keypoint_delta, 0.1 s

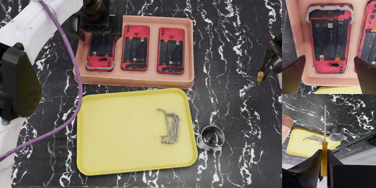R 292 554 324, -16 98 -11, 55 -1 -83, 10. L -118 635 493, 1 93 36, 100 0 -4, 90. Camera 710, 0 90 44, 100 0 0

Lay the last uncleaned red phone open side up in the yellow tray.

R500500500506500491494500508 L502517498503497509494497508
